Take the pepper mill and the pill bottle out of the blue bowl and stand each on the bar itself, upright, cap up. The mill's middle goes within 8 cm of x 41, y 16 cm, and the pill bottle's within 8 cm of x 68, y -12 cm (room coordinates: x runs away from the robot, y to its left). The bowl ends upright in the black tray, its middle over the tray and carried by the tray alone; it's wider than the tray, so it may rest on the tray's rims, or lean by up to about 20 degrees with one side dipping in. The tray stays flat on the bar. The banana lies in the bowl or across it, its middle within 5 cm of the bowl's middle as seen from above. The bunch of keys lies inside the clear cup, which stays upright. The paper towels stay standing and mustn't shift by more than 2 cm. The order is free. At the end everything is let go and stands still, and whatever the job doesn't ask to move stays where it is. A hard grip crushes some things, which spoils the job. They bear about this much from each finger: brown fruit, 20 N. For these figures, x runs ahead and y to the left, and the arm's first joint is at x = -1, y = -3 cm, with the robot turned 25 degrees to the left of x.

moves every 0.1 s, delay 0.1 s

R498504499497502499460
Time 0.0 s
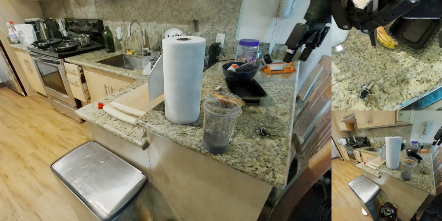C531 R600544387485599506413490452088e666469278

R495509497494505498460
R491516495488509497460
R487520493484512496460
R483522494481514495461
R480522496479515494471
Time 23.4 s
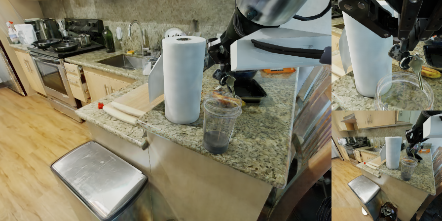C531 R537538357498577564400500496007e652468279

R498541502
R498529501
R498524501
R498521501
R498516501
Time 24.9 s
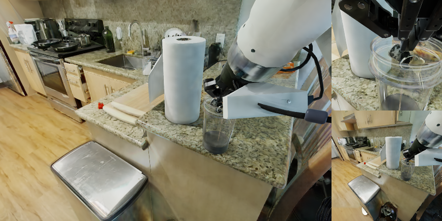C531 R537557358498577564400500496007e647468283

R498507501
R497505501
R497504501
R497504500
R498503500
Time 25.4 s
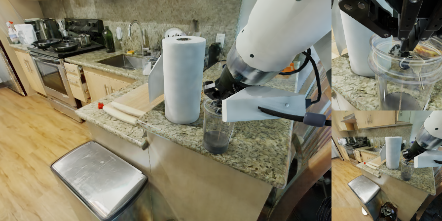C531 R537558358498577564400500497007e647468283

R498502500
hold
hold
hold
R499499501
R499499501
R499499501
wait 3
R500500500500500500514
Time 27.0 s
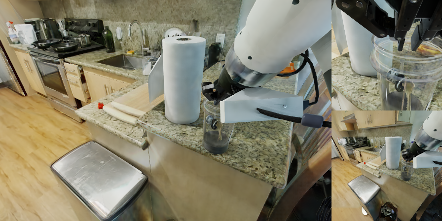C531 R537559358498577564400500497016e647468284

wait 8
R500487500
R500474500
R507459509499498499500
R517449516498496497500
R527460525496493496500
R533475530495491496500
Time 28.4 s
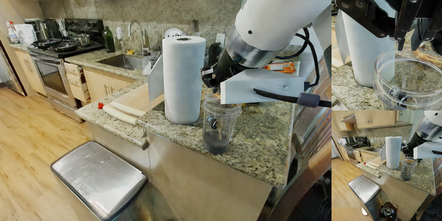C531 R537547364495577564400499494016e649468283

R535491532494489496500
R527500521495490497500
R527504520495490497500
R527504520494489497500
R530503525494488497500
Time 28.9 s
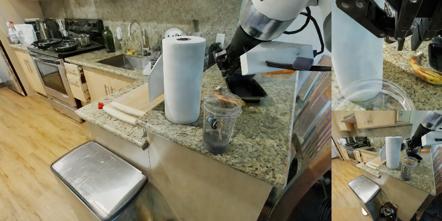C531 R546545377493580560401504483016e653468283

R526501519495490498500
R526501521495490499500
R526502521495489499500
R529502525494488498500
R524501518495490499500
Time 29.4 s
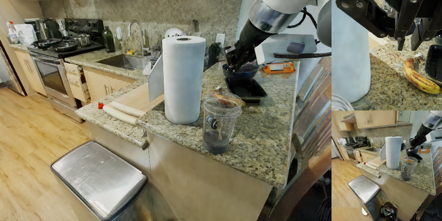C531 R555546390489583554404506472016e656468284

R523501519495490499540
R522502521495489499540
R524503526495489499540
R518503520496491500540
R517504522496491500540
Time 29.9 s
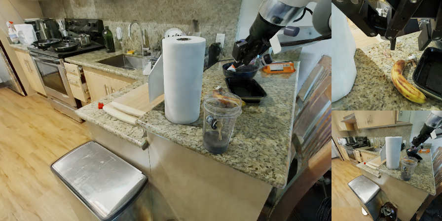C531 R566546401487586550407507463046e657468287

R515504524495490499540
R518504530495489499533
R511502525496491500524
R511501527496491500514
R510501528496490499505
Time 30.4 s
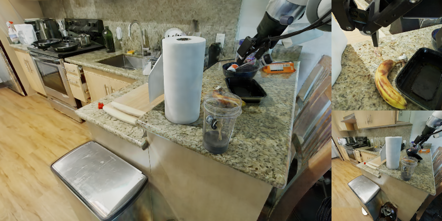C531 R575548411485588545411507455088e657468291

R513501533495489499500
R509501526496491499500
R511501528495491499500
R511501528495490499500
R515501532494490499500
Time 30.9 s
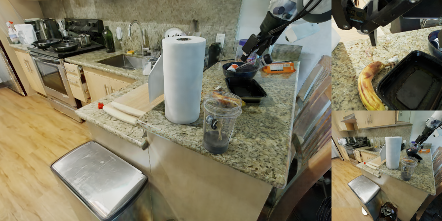C531 R582549423482590540416507446088e654468297

R510500525495492499500
R511501526495491498500
R512501528495490498500
R516501533494489498500
R512500527495492499500
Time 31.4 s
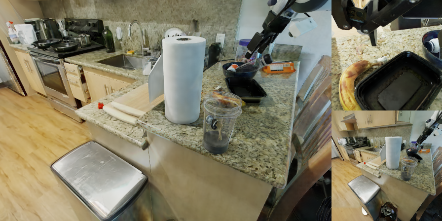C531 R590549434481592535421507439088e649470304

R513501530495492499500
R514502532495491499500
R517503536494489499500
R513501529495491500500
R513502531495491500500
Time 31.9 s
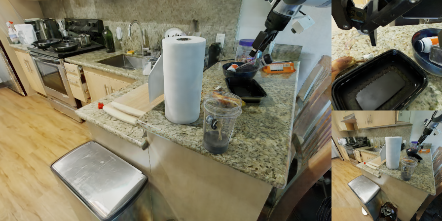C531 R599551446481594529427506432088e644473313

R513502532495490500500
R516502537495489500500
R511501530496491500500
R512502532496491500500
R512503533496490500500
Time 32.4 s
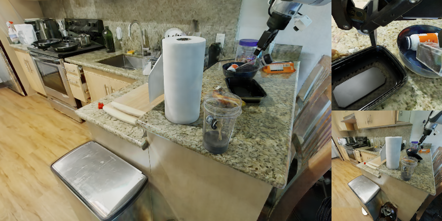C531 R607553457481595524433505426088e640479324

R515502537495489500500
R511501531496491501500
R510502532497491501500
R508502530497490501500
R506501529497490501500
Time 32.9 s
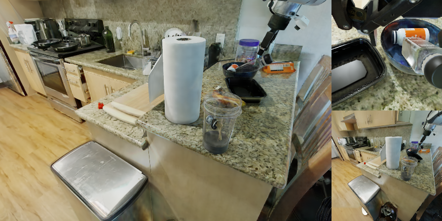C531 R616556468483597518439504421088e639487335

R505499527497491502500
R502498523497492502500
R500497519498493503500
R497496516498493503500
R496495513499494503500
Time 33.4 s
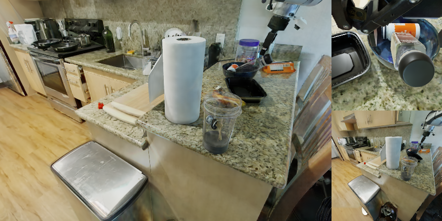C531 R621558475484598514444502417088e639495345

R495495511499494503500
R495494510499495503500
R494494509499495504500
R495494509499495504500
R494494507499495504500
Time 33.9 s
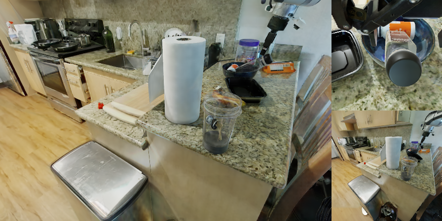C531 R623559479484598513446502416088e641500350

R492494505499495504500
R490493502499496504500
R489492501500496504500
R489492500500496504500
R489492499500496504500
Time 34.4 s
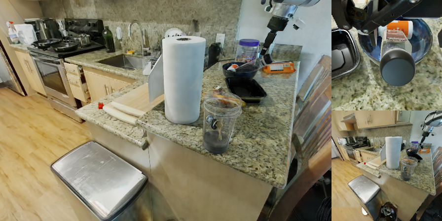C531 R623559480483598512447501415088e641503352

R492493499500497503500
R496496499
R498498500
hold
hold
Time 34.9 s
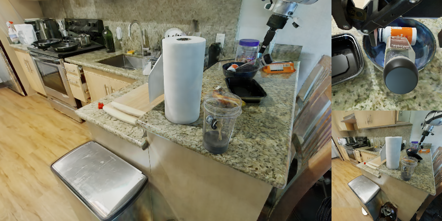C531 R621557480480597511450500414088e642503353

hold
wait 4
R497512498500502500500
R493523497500503500500
R493523498500503500500
R492526499500504500500
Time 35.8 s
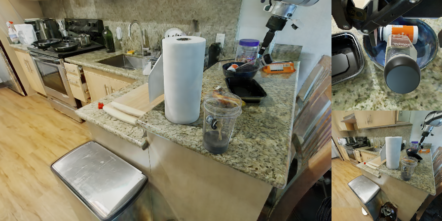C531 R621561480480597510450499414088e641504353

R492525500501504500500
R493524500501504500500
R494522500501504500500
R495516499501504500500
R496513500501503500500
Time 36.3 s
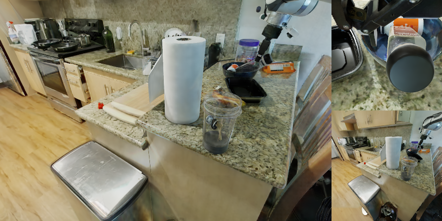C531 R619569480480598510449498414088e640504353

R496511500502503500500
R496511500502503500500
R496512500502503500500
R495513500
R496512500
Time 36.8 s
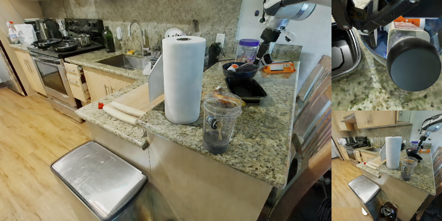C531 R618572480480597510448499414088e639505353

R496509500
R497507499
R498504499
R498503499
R498503499
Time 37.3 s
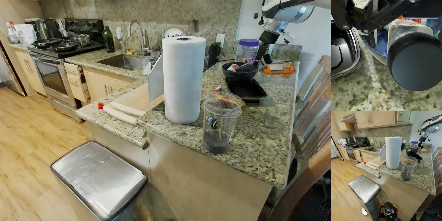C531 R618574480480597511448499414088e639505353

R498503499
R498502498
R499500496
R501498496
R502496496
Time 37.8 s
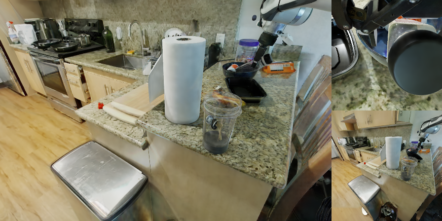C531 R616576481480597512447500415088e638505353

R503496497
R502498498
hold
hold
R499502501
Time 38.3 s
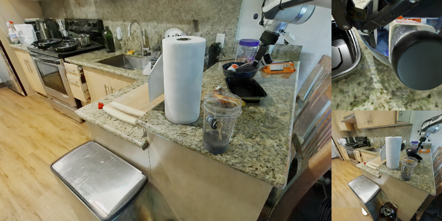C531 R617574480480597512446500416088e638503352

R499501502
R500501502
R500500502
R501500502
R501500502
R501500502
R500501502
R500501502
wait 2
R500501502500500499460
R500501502500500499460
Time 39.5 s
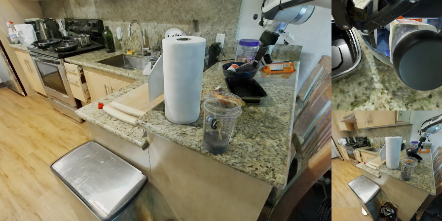C531 R617574480480597512446500416085e638503352

R500501502500500499460
R500500502500500499460
R500500502500500499460
R501500501499500500460
R501500500499500500460
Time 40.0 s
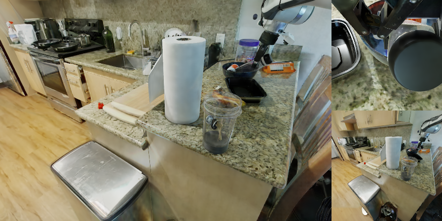C531 R617574480480597513446500416054e638503352

R501501499499500500460
R501500499499500500460
R501500498
R501500498
R501500498
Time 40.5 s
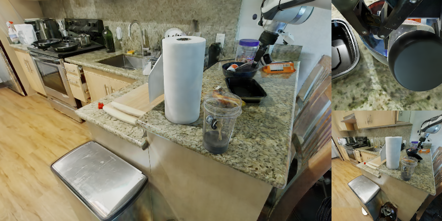C531 R617574481481597513447500415054e638504352

R501500498
R501501498
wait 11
R506490495
R512480491
R515463480497502498490
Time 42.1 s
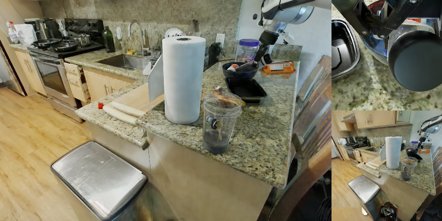C531 R618574480481598511447499416054e639503351

R516448470496504497490
R506441456492508495490
R494439447490511493490
R484448445489512492490
R479458449490512492490
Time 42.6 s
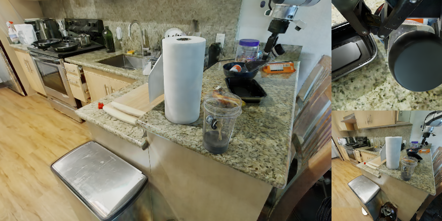C531 R622559465490600499439493421054e639497347

R480467455491511492490
R483473457492510493490
R484474458492510493490
R484474458492510493490
R483473457492510493490
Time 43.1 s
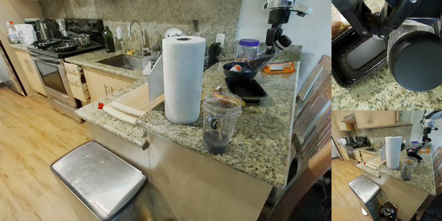C531 R617551447500599484428489431054e636492341

R482473456492510493490
R481473456493510493490
R480476456493510493490
R480478456492510493490
R481481457492509494490
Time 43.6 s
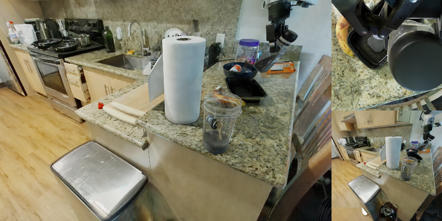C531 R611545430508595469419488443054e633490337

R481486457492509493490
R480491456491510493490
R481494460492509494490
R480502459492509494490
R480508458491510494490
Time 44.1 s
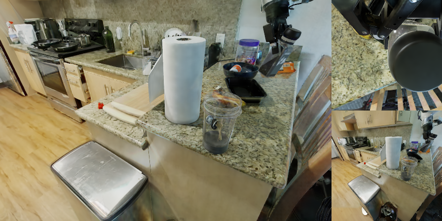C531 R606543415514588455412491454054e630489335

R481510460491509494490
R480516461491510495490
R478520462491510496490
R477523462491510496490
R477526464490510497490
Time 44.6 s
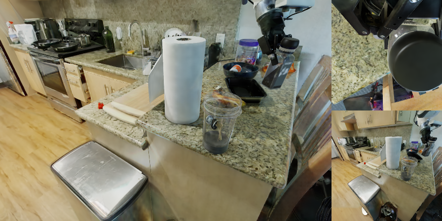C531 R602551402519580442406497465054e628489334

R477526468491510498490
R479524473493509499490
R481520478494508499490
R482515483496507500490
R482512487498506501490
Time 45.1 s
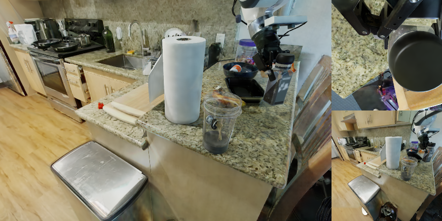C531 R599560394519572433404500473054e626490333

R483509489498505502490
R483508491499505503490
R483507492499504503490
R483507493500504503490
R483508493500504502490
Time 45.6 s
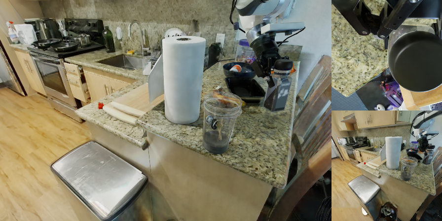C531 R598564390519568429403502476054e625490334

R483508493500504502490
R483506495501504503490
R484504497501504504490
R485502499502503504490
R485501500502503504490
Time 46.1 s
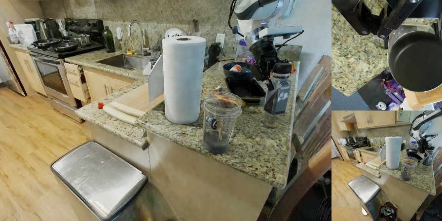C531 R598565388519566428403503477054e624491334

R485501500502503504490
R485501500502503504490
R488501501502502504490
R493500501502501502490
R497499500
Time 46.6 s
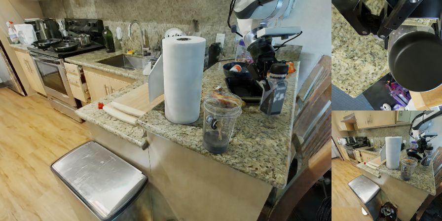C531 R594566388516568428402500479054e624491334

hold
hold
R501499499
R501499499
R501499499
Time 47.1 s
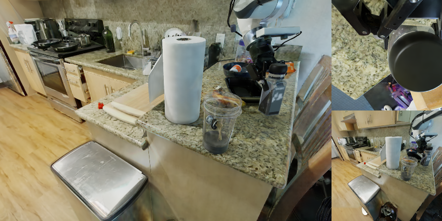C531 R594566389515568429402500480054e624491333

R501499499
hold
hold
hold
hold
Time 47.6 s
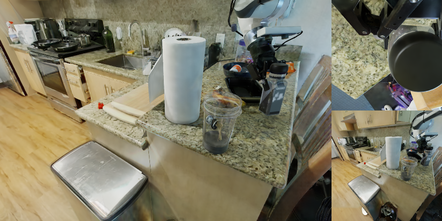C531 R594566388515569429402500480054e624490333

hold
R500503500
R500506500
R500507500
R500509500
R500510500
R500509500
R500510500
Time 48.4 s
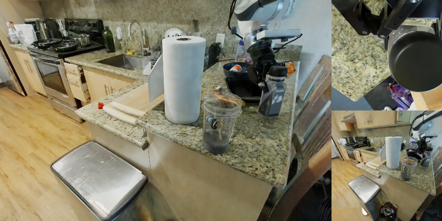C531 R594568388515569429402500480054e624490333

R500510501
R500510501
R499510501
R499511501
R499510502
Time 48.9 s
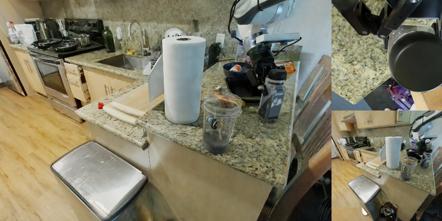C531 R594571388514569429402501481054e624490333

R499511502
R499512502
R499512503
R499512503
R499512503
R499512503
R499512503
R500500500500500500490
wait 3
R500500500500500500534
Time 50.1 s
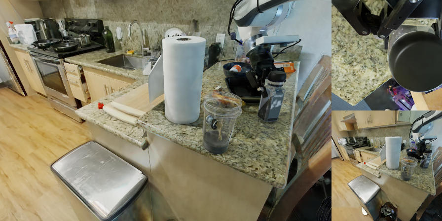C531 R594572388514569429402501481054e624490332

R500500500500500500535
R500500500500500500535
R500499500500500500526
R500498501500500500517
R501498501500500500508
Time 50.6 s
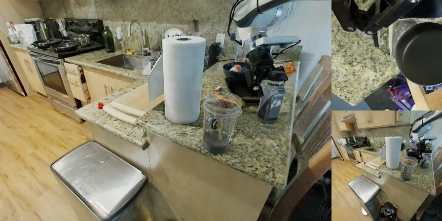C531 R594573387514569429402500481088e624490332

R501498501
R501498501
R501498501
R501498501
R501498501
R501498501
R500498501
R500498501
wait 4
R498493510
R496488521
